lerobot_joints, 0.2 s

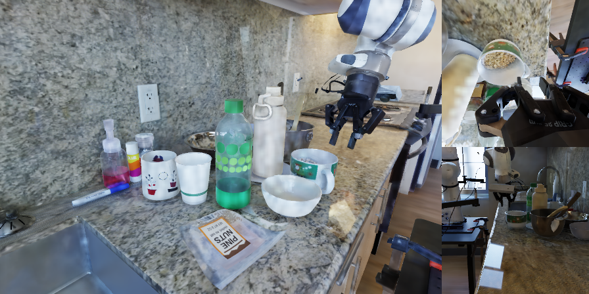R joints 0 -2 -40 -140 23 122 -132, 365 -199 141, 4 42 -90, -97 22 6, 42. Camera 207 445 330, 62 -72 -32, -76 -65 0
{"j1.pos": 0.3, "j2.pos": -1.7, "j3.pos": -39.6, "j4.pos": -139.8, "j5.pos": 23.3, "j6.pos": 122.0, "j7.pos": -131.8, "grip.pos": 48}

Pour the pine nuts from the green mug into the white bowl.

{"j1.pos": -1.1, "j2.pos": 3.5, "j3.pos": -40.8, "j4.pos": -135.7, "j5.pos": 27.9, "j6.pos": 117.8, "j7.pos": -143.6, "grip.pos": 48}
